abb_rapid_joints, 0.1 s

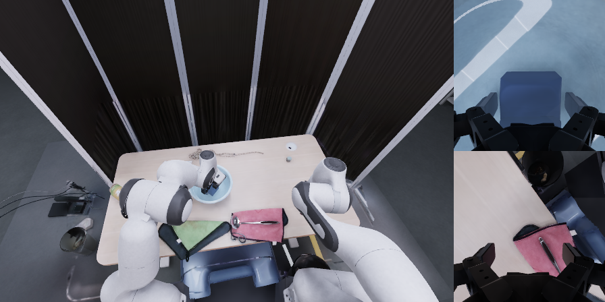R joints 4 -40 5 -160 3 120 70, 325 -330 258, 1 -1 -100, -86 52 -1, 85. L joints -26 30 -2 -118 2 149 61, 552 114 27, 0 0 -100, -80 60 0, 83. Camera -59 37 1149, 62 -2 -78, -3 -100 0
T_ROB_R: MoveAbsJ [4.1,-39.6,4.7,-159.6,3.2,120.3,70.3], vmax, fine, tool0;
T_ROB_R: g_MoveTo 84.7;
T_ROB_L: MoveAbsJ [-25.6,30.3,-2.4,-118.5,2.1,148.7,60.8], vmax, fine, tool0;
T_ROB_L: g_MoveTo 83.1;

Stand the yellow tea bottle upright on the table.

T_ROB_R: g_MoveTo 84.8;
T_ROB_L: MoveAbsJ [-25.5,29.9,-2.4,-118.8,2.0,148.5,60.9], vmax, fine, tool0;
T_ROB_L: g_MoveTo 85.0;
